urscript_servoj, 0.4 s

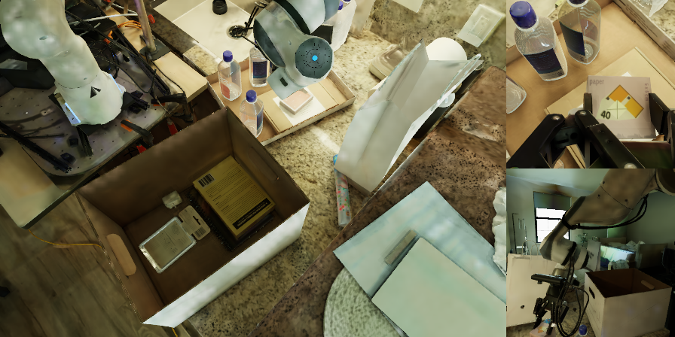R joints 59 28 -27 -115 61 115 48, 393 428 193, -41 50 -76, 81 59 -5, 56. Camera 756 -140 883, -31 33 -89, 74 68 -1
servoj([1.0294, 0.4883, -0.4766, -2.0059, 1.0720, 2.0154, 0.8378])
rq_move(92)

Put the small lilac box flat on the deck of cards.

servoj([1.0326, 0.6159, -0.4196, -1.9364, 1.1400, 2.0828, 0.7056])
rq_move(93)
